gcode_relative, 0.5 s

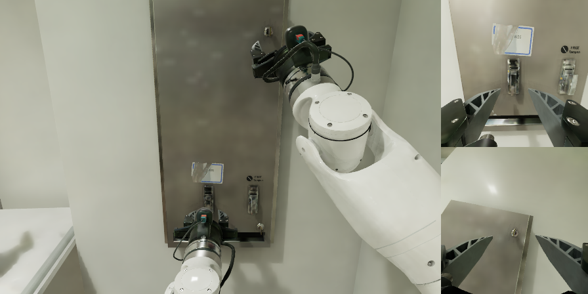R 735 -79 578, 87 15 47, 3 -97 26, 78. L 768 75 152, 100 -3 0, -3 -100 0, 50. Camera 84 41 550, 96 0 -30, 0 -100 0

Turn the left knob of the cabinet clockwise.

T1 G91 G1 X-7.9 Y-0.5 Z-4.6 A4.0 B1.2 C1.0 S78.8
T2 G91 G1 X9.5 Y4.9 Z5.9 A0.0 B0.2 C1.5 S51.0
